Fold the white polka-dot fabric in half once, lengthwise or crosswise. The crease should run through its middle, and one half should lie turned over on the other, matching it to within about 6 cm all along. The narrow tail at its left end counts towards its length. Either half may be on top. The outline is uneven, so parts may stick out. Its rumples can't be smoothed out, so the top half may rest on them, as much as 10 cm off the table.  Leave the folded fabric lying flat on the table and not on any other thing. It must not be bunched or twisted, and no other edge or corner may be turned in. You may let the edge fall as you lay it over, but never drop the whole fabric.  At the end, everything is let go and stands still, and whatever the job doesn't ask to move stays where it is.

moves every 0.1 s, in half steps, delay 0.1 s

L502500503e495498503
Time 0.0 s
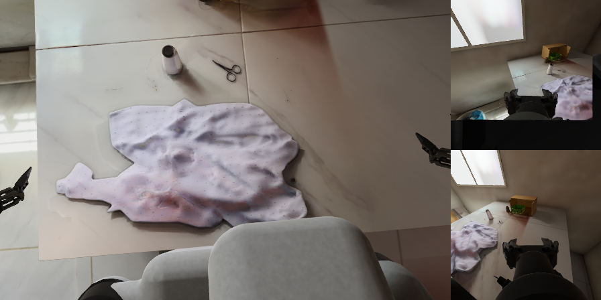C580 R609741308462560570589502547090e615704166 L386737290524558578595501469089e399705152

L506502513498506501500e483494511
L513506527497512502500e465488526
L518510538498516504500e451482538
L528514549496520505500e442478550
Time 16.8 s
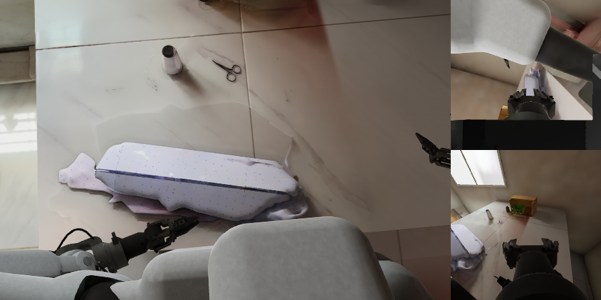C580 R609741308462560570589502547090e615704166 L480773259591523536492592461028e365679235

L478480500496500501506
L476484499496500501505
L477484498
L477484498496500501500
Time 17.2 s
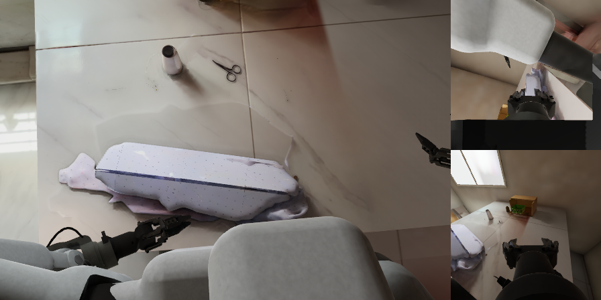C580 R609741308462560570589502547090e615704166 L476770259591524535492591459034e368671244

L476484499
L478484500496500501500
L483488499
L493494500
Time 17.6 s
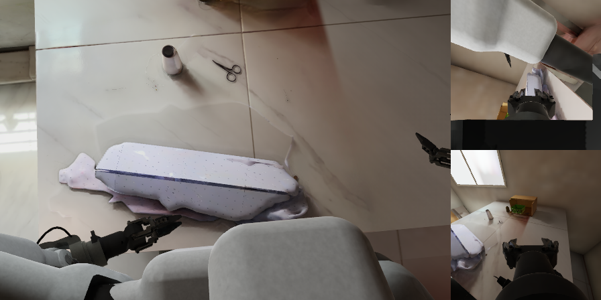C580 R609741308462560570589502547090e615704166 L471767259591525535492590457034e371665249

hold
hold
hold
hold
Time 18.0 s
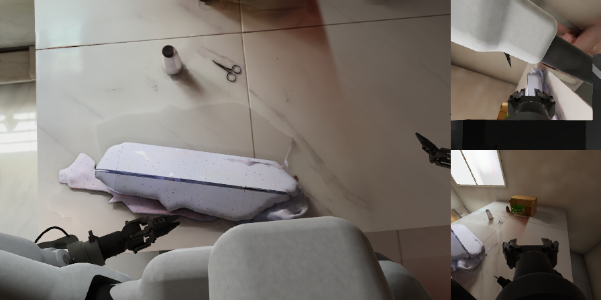C580 R609741308462560570589502547090e615704166 L471766259591525534492590456034e372664249

hold
hold
hold
hold
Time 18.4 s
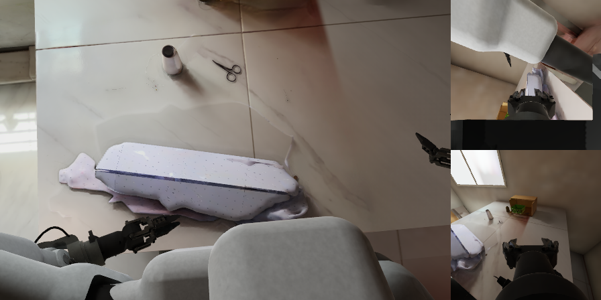C580 R609741308462560570589502547090e615704166 L471766259591525534492590456034e372664250

hold
hold
hold
hold
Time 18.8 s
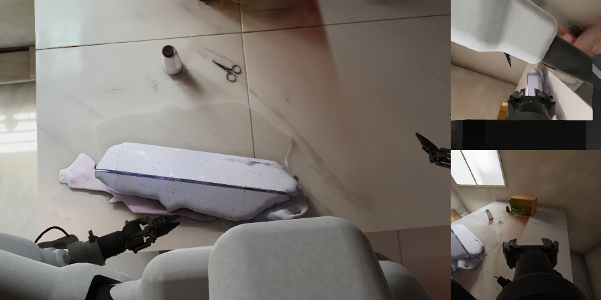C580 R609741308462560570589502547090e615704166 L471766259591525534492589456034e372664250

hold
hold
hold
hold
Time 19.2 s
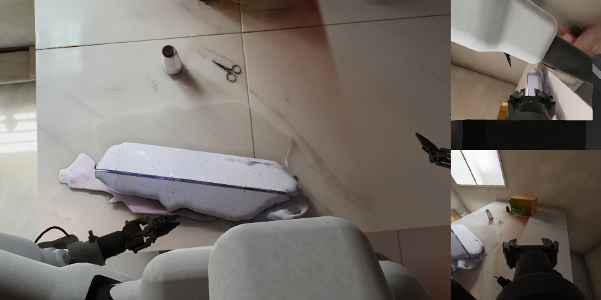C580 R609741308462560570589502547090e615704166 L471766259591525534492589456034e372664250

done
